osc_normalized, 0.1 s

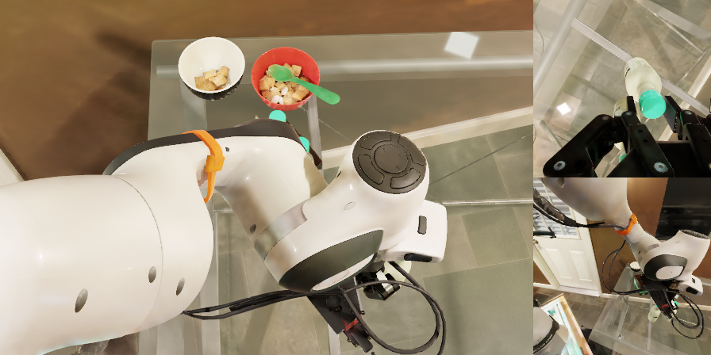R 450 -276 159, -1 0 -100, 47 88 -1, 35. Camera 146 -296 1076, 38 18 -91, 43 -90 0

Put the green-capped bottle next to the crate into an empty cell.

[0.001, 0.002, 0.000, 0.004, 0.000, 0.000, 1.00]
